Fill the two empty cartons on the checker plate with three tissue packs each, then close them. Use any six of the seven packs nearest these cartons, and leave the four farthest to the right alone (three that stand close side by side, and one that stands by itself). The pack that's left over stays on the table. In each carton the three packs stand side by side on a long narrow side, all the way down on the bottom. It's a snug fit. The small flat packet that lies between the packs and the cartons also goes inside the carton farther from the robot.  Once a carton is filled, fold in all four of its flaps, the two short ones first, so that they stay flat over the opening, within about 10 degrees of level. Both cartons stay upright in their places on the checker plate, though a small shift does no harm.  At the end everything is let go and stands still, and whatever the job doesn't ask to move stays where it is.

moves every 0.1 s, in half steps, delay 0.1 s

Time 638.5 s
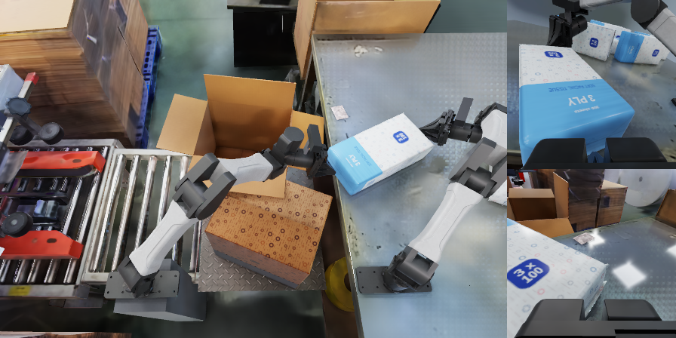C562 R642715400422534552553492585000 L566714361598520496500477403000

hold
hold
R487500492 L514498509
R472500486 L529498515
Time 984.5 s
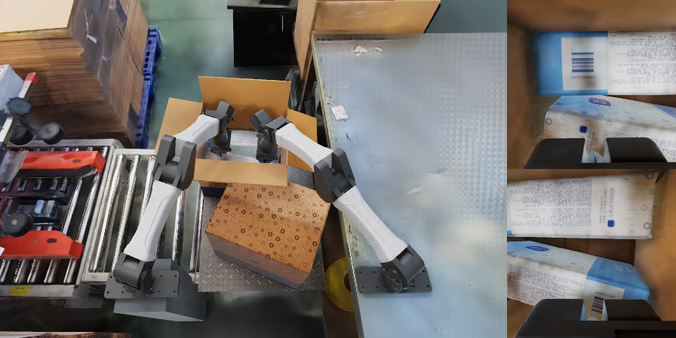C562 R509757391487597522599515494000 L471761404503597524600499493000

R502492506 L486494468488500507500
R502498503 L485496466488500507500
R504504499 L485496466488500507500
R504506499 L486500468488500507500
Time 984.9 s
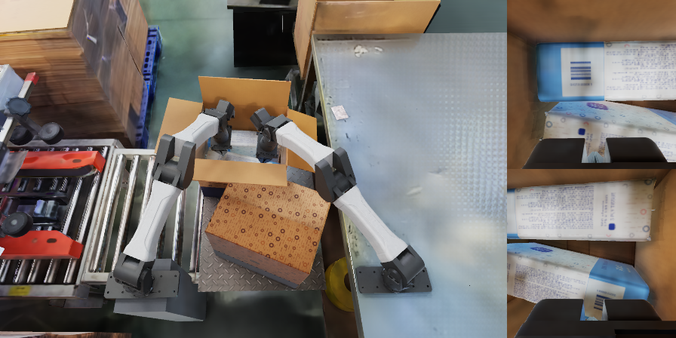C562 R508755392486596523598516493000 L472759405503597526600498493000

R502506499 L487506472488500507500
R498504501 L487512477489500506500
R498504501 L491510484494500505500
R498504501 L495510494
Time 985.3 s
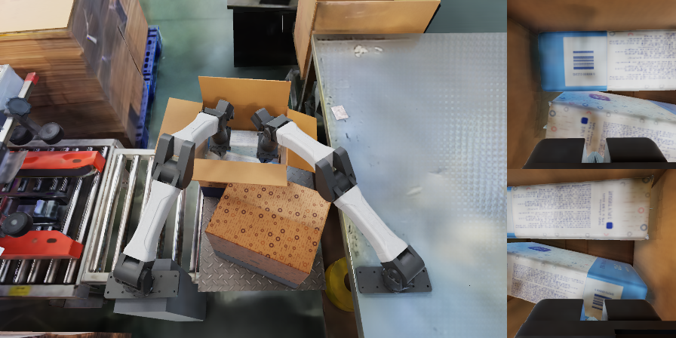C562 R509755391486597522599515493000 L471759402502598522600500493000

R498504501 L496510498
R498504501 L499508498
R498504501 L500508500
R498504501 L500506500
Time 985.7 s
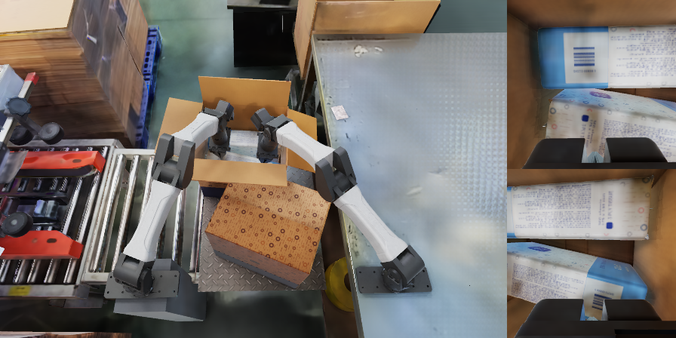C562 R509755391486597522599516493000 L470759402502598521600500493000

R498504501 L501506502
L501506502
L500506503
L500506503
L500506503
L500506503
L500506503
L500504503
L501504502
R491510472486496505500 L500510497497500500500
R484516442471492512500 L501518492
